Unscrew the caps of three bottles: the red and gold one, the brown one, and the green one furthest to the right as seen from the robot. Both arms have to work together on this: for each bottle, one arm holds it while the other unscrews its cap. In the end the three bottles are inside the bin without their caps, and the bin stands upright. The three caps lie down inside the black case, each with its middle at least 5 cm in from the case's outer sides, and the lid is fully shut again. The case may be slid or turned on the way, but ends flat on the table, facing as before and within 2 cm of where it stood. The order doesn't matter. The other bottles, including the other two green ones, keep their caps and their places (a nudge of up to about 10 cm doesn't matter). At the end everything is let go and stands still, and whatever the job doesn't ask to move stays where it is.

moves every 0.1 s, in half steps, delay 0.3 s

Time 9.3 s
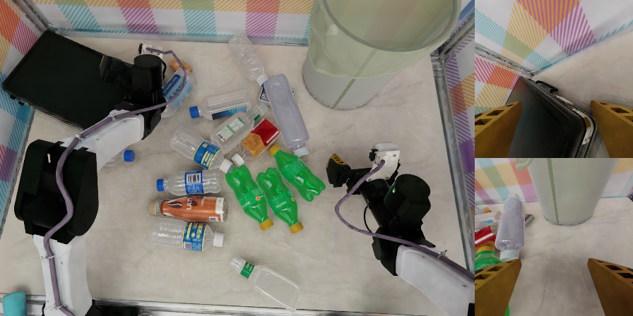C573 R568670308484544589599511512093 L427669371448536578570570515093

L502498508
L508502508
L512504507
L514502505
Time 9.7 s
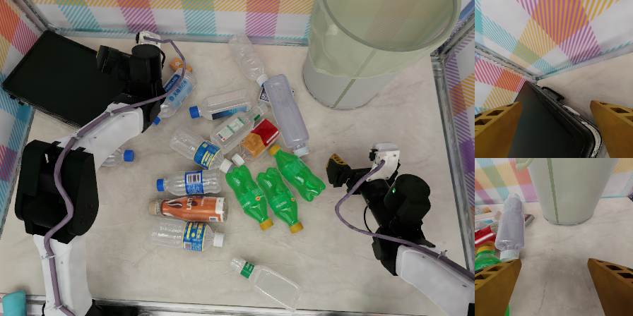C573 R568670308484544589599511512093 L427665373447533578570569518093

L512500505
L506500502
hold
hold
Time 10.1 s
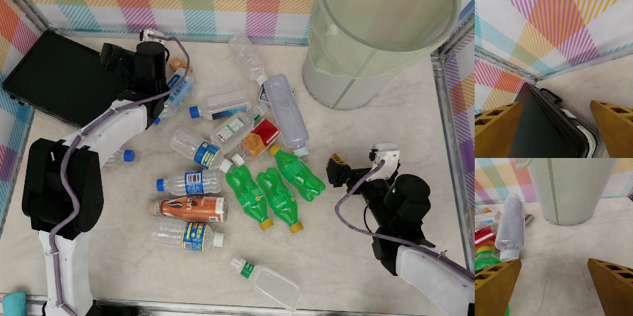C573 R568670308484544589599511512093 L429665375447533578569570517093

hold
hold
hold
L508468500500498496500
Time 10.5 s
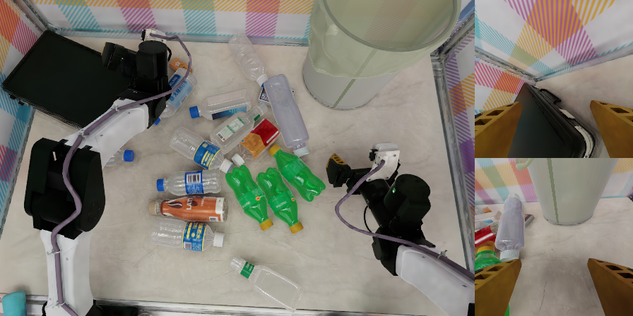C573 R568670308484544589599511512093 L429666375447534578569570517093

L514440499498500494500
L520438495491508484483
L523448487485516475483
L523466475478522467477
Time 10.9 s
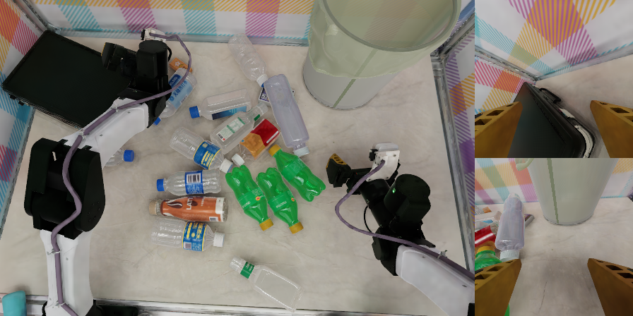C573 R568670308484544589599511512093 L430664375446535577570569517093

L522464473476524459485
L522458467477522453479
L520456463477520451486
L515460451475516449480
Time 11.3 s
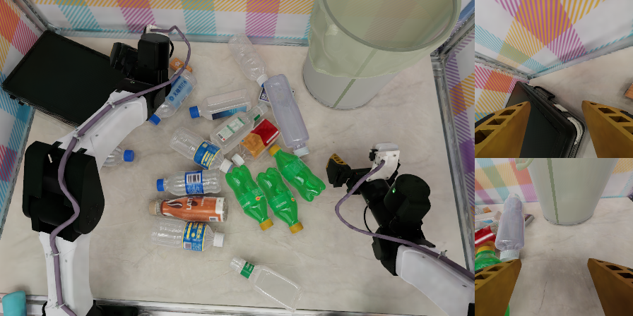C573 R568670308484544589599511512093 L434666372455550574577563504063

L517462445475514449486
L521460439473512449480
L526456432473510447487
L526450430475506449481
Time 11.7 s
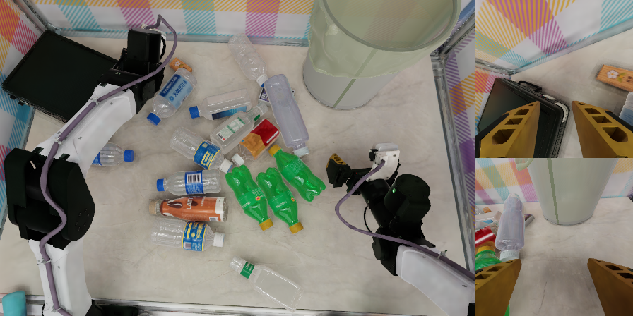C573 R568670308484544589599511512093 L437667367472568568588546491036

L522448433477504453487
L519446441482502459493
L515446451486502465488
L512444457490502470488
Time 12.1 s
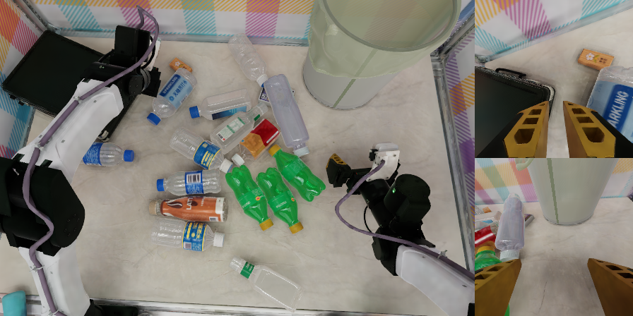C573 R568670308484544589599511512093 L440668358487582556595526484011

L510442463495502474500
L508440467497502476500
L506440472499502478500
L504442472497500478500
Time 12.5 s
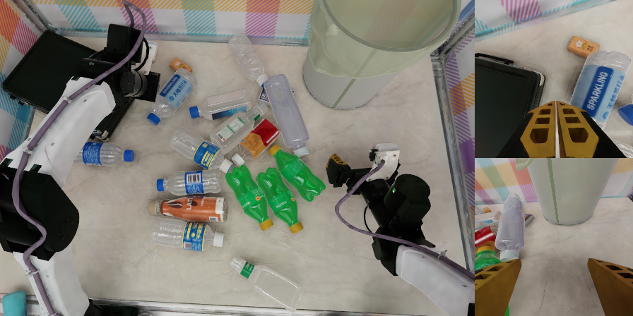C573 R568670308484544589599511512093 L442668352496588547598514483000

L504444472497500478500
L503444478499502482500
L501442484503502484500
L499440488507502488500
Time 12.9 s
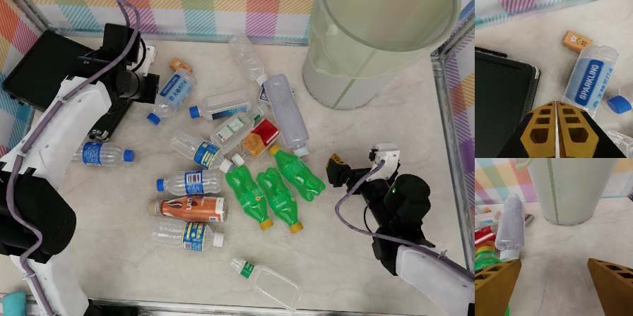C573 R568670308484544589599511512093 L443667349501590543598507483000

L500440492507502488500
L498440492507502490500
L498444492507502490500
L498448494508502492500
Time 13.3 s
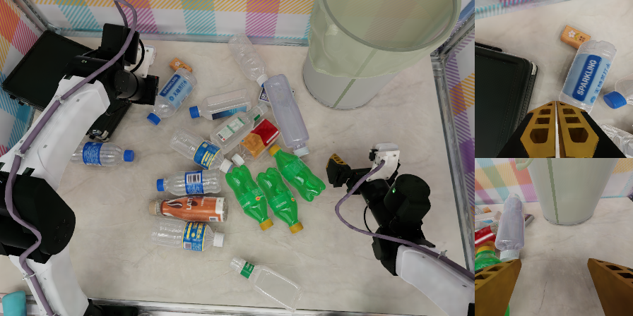C573 R568670308484544589599511512093 L443667348503591542599505484000

L500462496506502494500
L502486496
L504508496
L502512498
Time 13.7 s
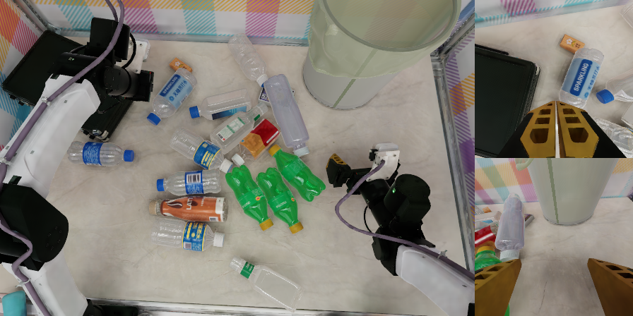C573 R568670308484544589599511512093 L442659347507589546599501484000

L500512500
L500510500
L500510500
L500510502
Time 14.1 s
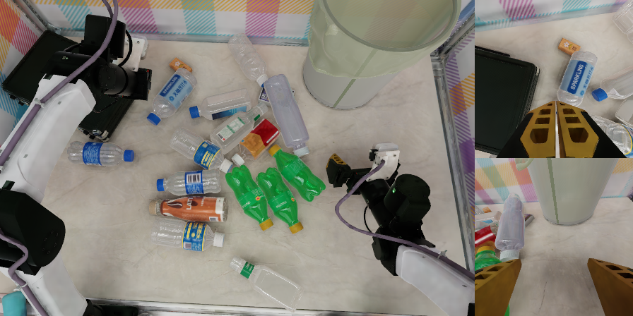C573 R568670308484544589599511512093 L443659347508589545599500483000

L500510500
L500510500
L500510500
L500510500
L501526482494516502519
L504540464490530505519
L505554448484544507532
L505544446488550505520
L507530452492552502530
L507528452494552502521
L513522473500540500511
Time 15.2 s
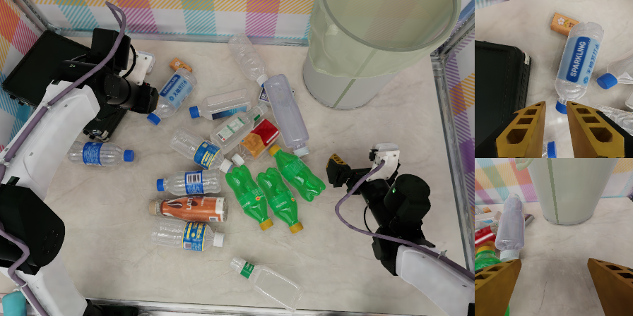C573 R568670308484544589599511512093 L443669340511593534595501468036

L516524491504530498500
L517524513510518497500
L517536523510512495500
L515532519508508496500
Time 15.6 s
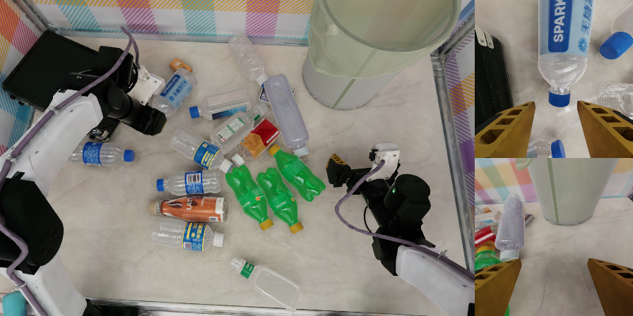C573 R568670308484544589599511512093 L443677332515596524587499450057

L511530511504506498500
L510528503500504498495
L508524502500504498495
L506524502498504498492
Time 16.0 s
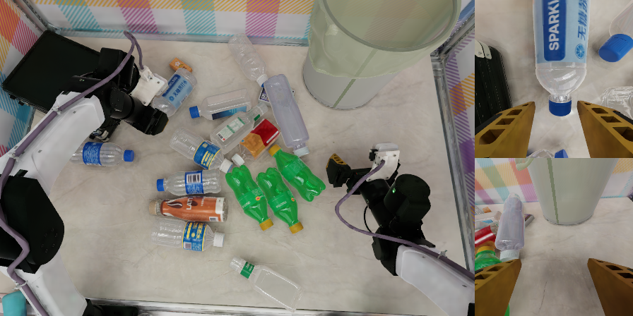C573 R568670308484544589599511512093 L444678335516595528585501447057

L506524500498504498492
L506522498498502498492
L504514498500502498492
L504504500500502498492
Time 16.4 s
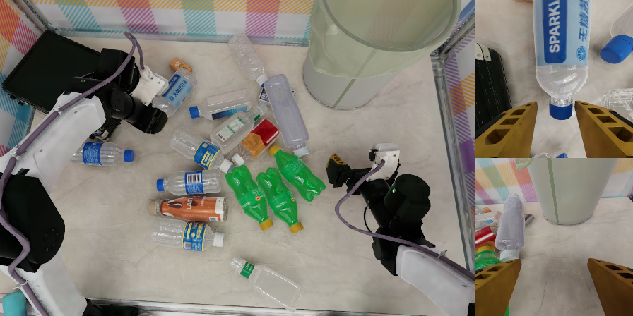C573 R568670308484544589599511512093 L445679336517595528585501447046

L504498504502500500492
L502498502500500500492
L500498502500500500492
L500498502500500500492
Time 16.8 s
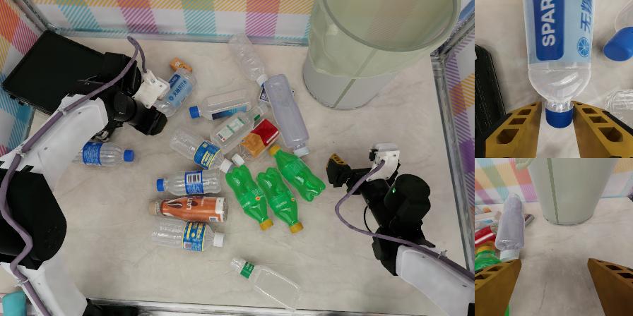C573 R568670308484544589599511512093 L445681335518595527584500446035

L500498500500500500492
L500498500500500500495
L502498502500500500506
hold
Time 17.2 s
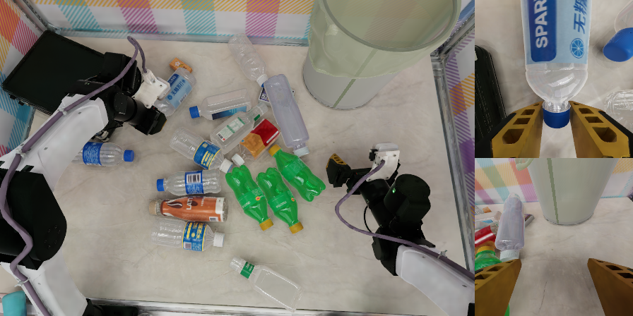C573 R568670308484544589599511512093 L445681335518595527584500446031

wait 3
L504498504500508500500
L508498506500518500500
L515498511500524500500
L521498511498528500500
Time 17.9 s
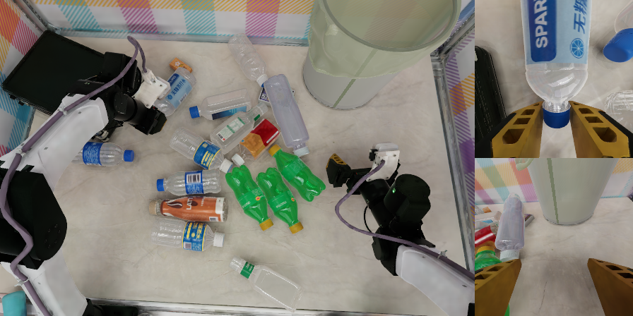C573 R568670308484544589599511512093 L445681336518594528584500446031

L527498517496524500500
L535498518494520500500
L541498518494518500500
L543498516494516500500
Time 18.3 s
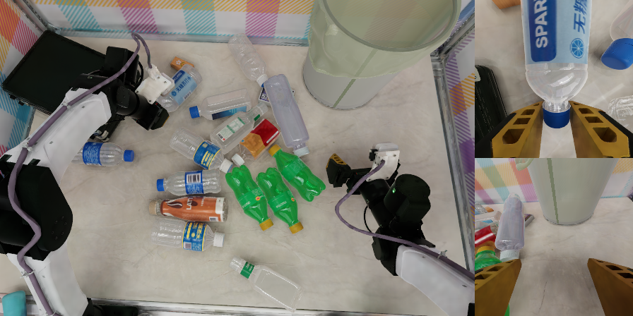C573 R568670308484544589599511512093 L447682341521594528578501437031

L541498514492514500500
L537498516492512500500
L524500503492508500500
L511502487490506501500
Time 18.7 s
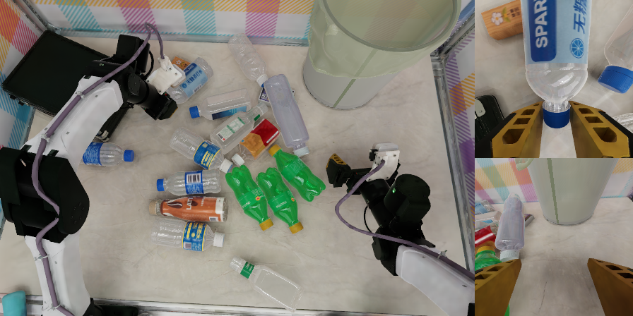C573 R568670308484544589599511512093 L454681348523593527573502431031

L505502476490504503514
L503498482492502500513
L503500484492502500508
L503498486494502500500
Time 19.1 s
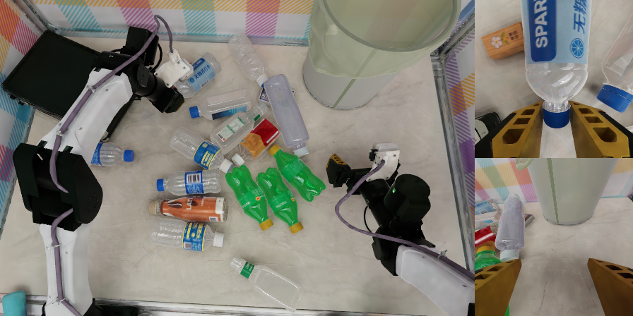C573 R568670308484544589599511512093 L457682350524594526571501430035

L503500488
L503502490
L502502492
L500500496
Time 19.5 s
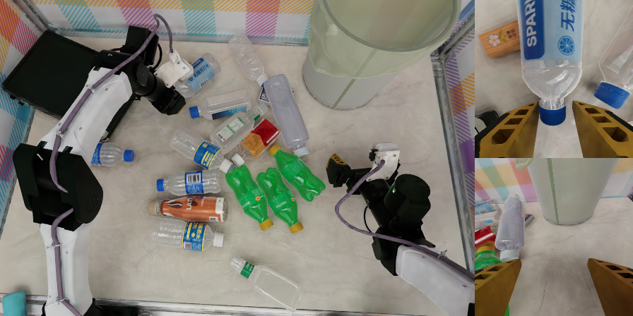C573 R568670308484544589599511512093 L457681349524594524571500429043

L491468490
L481436481
L466412468502512504500
L452388463508520508500
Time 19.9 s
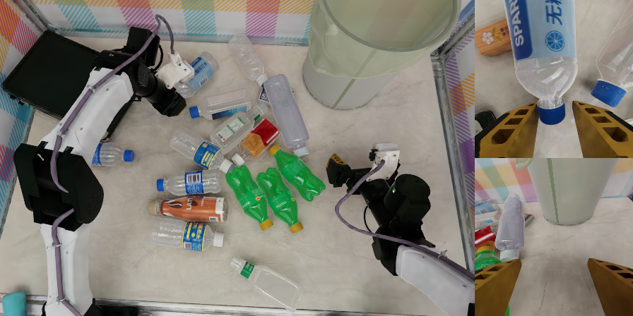C573 R568670308484544589599511512093 L457682348524594522570499429043

L443382457517532511500
L433396452519540515500
L429428442517544517505
L430454440513546519505
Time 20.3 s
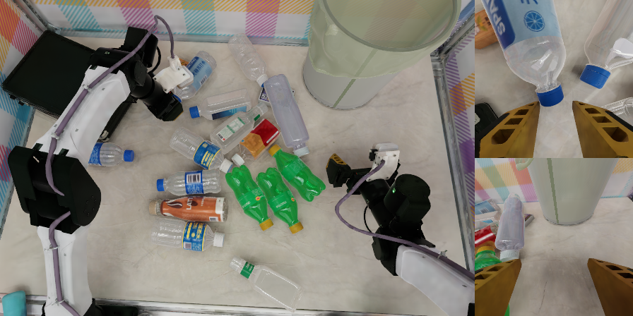C573 R568670308484544589599511512093 L455675342523596518563500422043

L432466438513548521500
L433462444517550521500
L433458444521550521500
L433458446523550521500
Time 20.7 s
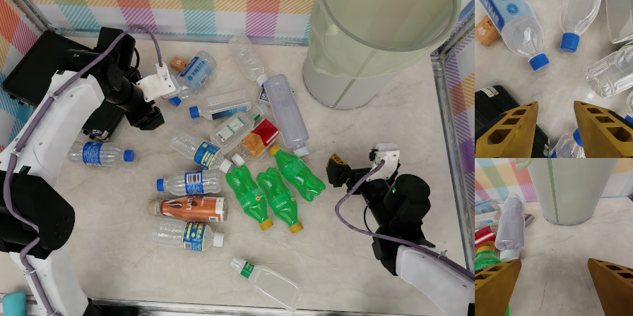C573 R568670308484544589599511512093 L447670331521597514543504410048

L435462450523548521505
L442468461523542519505
L448472469521536519500
L459476486519524515500
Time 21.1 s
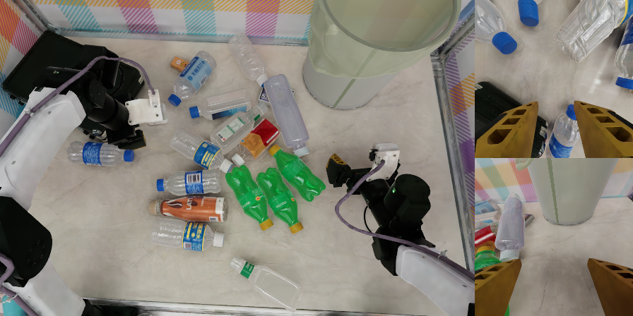C573 R568670308484544589599511512093 L440668318519598510518507402050

L463476490517518513500
L463478492517514511500
L463478488517512511500
L463476488515510511500
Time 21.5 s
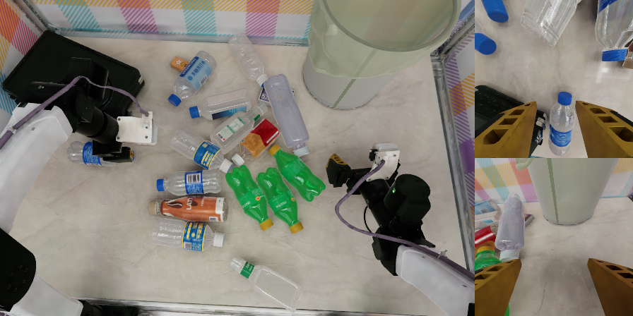C573 R568670308484544589599511512093 L437667313517598510500510401052

L465476492517510511500
L465478492515508511500
L465480490515506509500
L465478492515506509500
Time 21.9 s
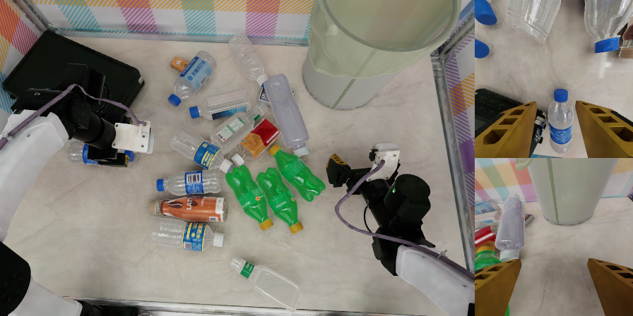C573 R568670308484544589599511512093 L435668310516598510492511401052

L470478498515502509500
L472476504514500507500
L474478505512498507500
L474480505512496507500
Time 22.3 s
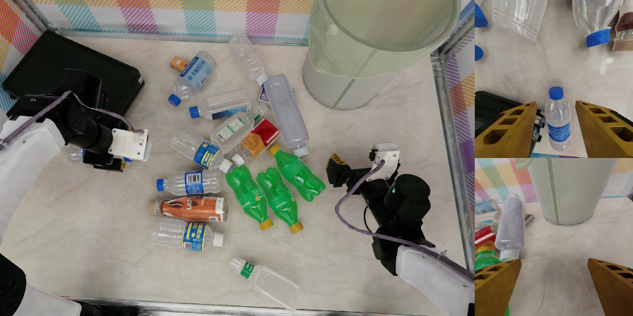C573 R568670308484544589599511512093 L433668307515598510487512402052

L474480505512496507500
L474480505512494507500
L478480505510496505500
L486488505508498504500
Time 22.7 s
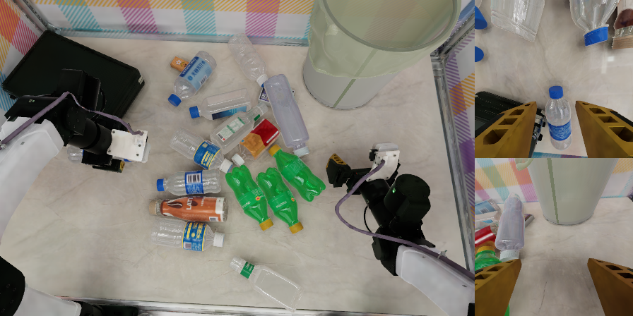C573 R568670308484544589599511512093 L433667307515598511486513402052

L494496502
hold
hold
hold
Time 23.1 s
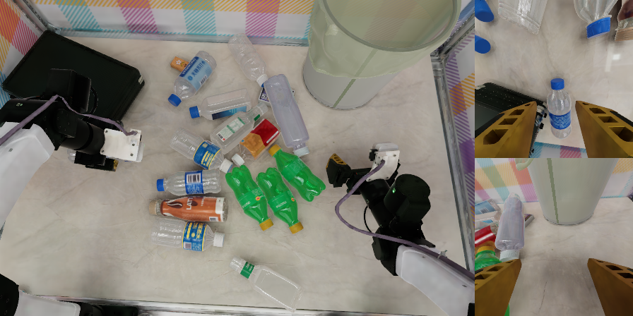C573 R568670308484544589599511512093 L430665308512598515487517402052

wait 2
L506530502498496500500
L508560504498492500500
L510576507498490500500
L511580513500488500500
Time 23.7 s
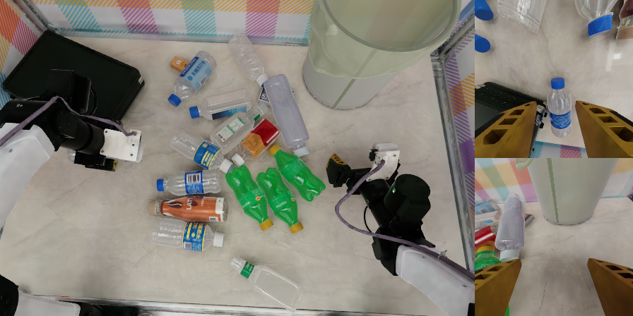C573 R568670308484544589599511512093 L430665308512598516487517402052

L515574521500490500500
L517576521498492500500
L517556517498494498500
L513540511
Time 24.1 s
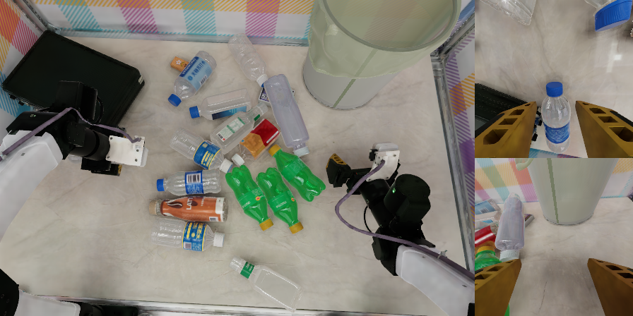C573 R568670308484544589599511512093 L430674308511598517490518402052

L512526505496496498494
L512524501494496498494
L510524497494498498488
L512526497494498500488
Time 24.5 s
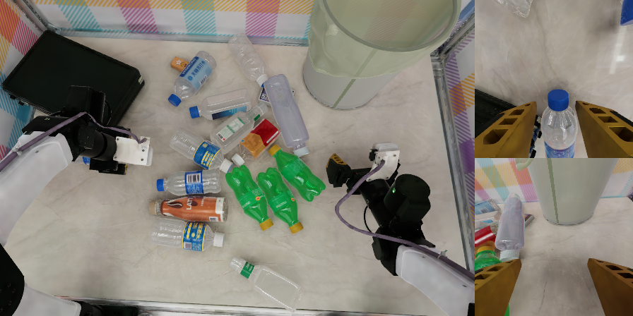C573 R568670308484544589599511512093 L430678310511598519491520402050

L510522497494498500488
L508516496494498500488
L502508498496498500488
L498500500498498500488
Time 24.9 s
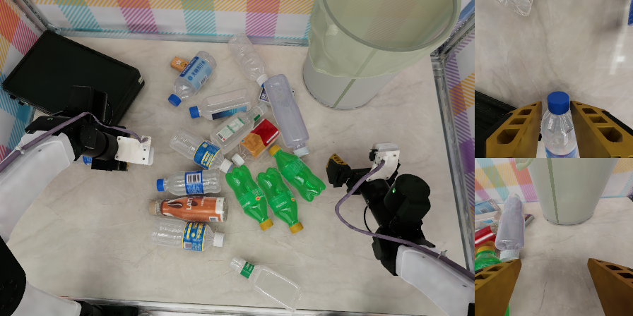C573 R568670308484544589599511512093 L432681310511598517492518402034

L498498500500500500494
L500498500500500500494
L500498500500500500494
L500498500500500500504
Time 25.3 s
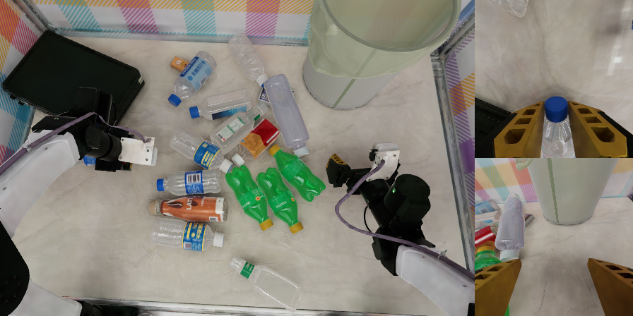C573 R568670308484544589599511512093 L432682310511598516493517402029

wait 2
L522498505500490500500
L547498509500482500500
L561498517502468500500
L564496526502458498500
L542496536502448498500
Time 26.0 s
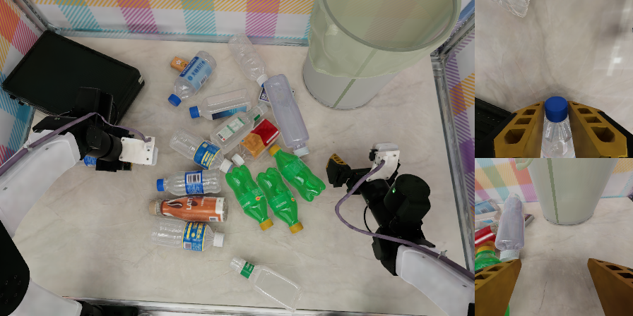C573 R568670308484544589599511512093 L434682310509598516496516401029

L524496543502442498500
L510498543500440498500
L506498542500440500500
L504498536498442500500
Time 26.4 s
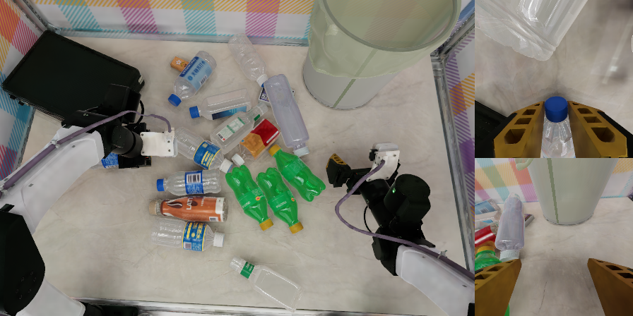C573 R568670308484544589599511512093 L443682314506598519515517403029

L502498530496442500500
L497500526496442500500
L495500524496442500500
L493500522494442500500
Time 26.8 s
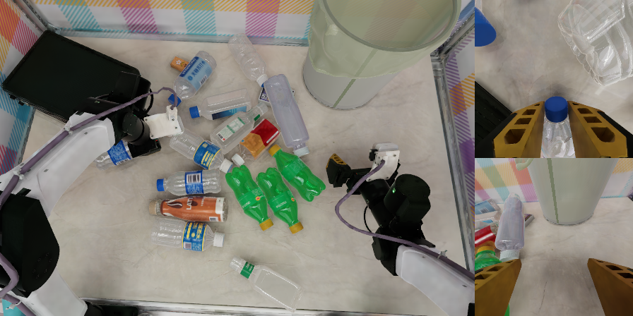C573 R568670308484544589599511512093 L444682322501598522542519411029

L493500522494442500500
L493500522494442500500
L491502519494442502500
L491502517494442502500
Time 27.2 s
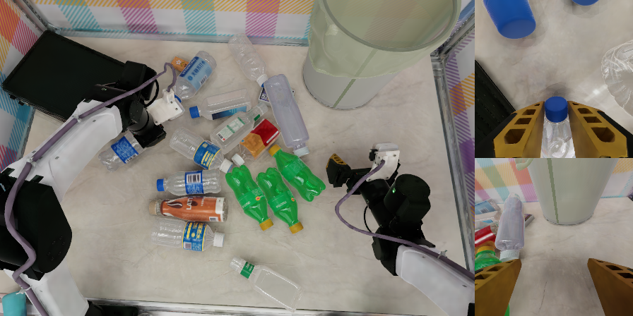C573 R568670308484544589599511512093 L444682329496598521565519426029

L489502517494442502500
L492502506494458502500
L494502496494474502500
L493504486494486502515
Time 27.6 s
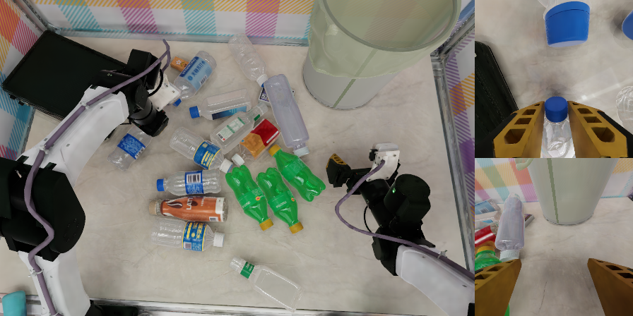C573 R568670308484544589599511512093 L443682334491598519583518447029

L495502488494492502515
L495502490496496502511
L495502490
L496502492
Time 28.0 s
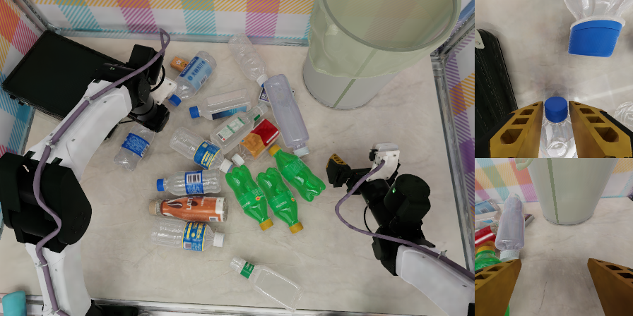C573 R568670308484544589599511512093 L443682335490598518588518456043

L498502494
L498500496
hold
L504464494
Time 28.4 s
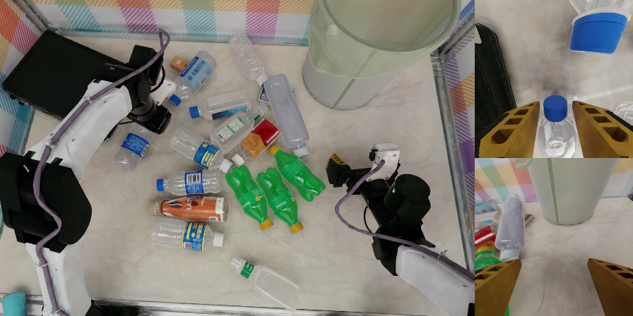C573 R568670308484544589599511512093 L443682334489598517589517457044

L509426487
L509406510512502505500
L506398534527504509500
L495420556539504514511
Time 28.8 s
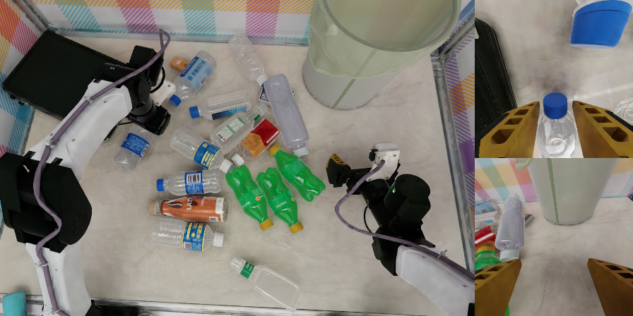C573 R568670308484544589599511512093 L443680333488598515588517456044

L486436575547504515511
L481440591557504517511
L482440603565504516506
L482432605569504518510
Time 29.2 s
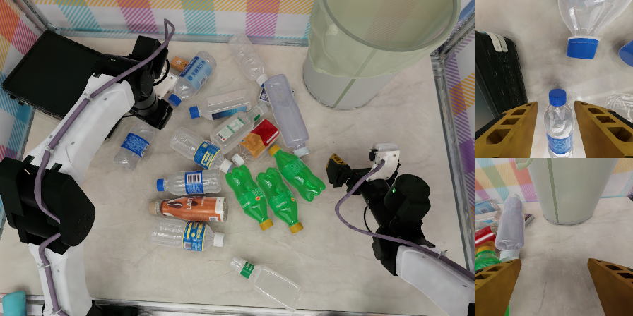C573 R568670308484544589599511512093 L443674337482596522586527457054

L484414609573502518507
L486396607577500518510
L486386603579498518507
L483378591579494516510
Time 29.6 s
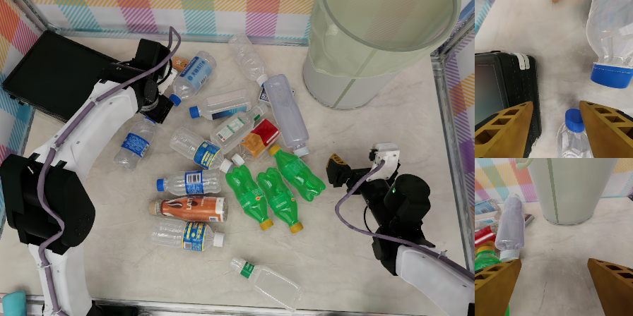C573 R568670308484544589599511512093 L440677347472587540582543463066

L477370587581492515507
L466362578581486515510
L471370562567488510507
L471364554567486508500
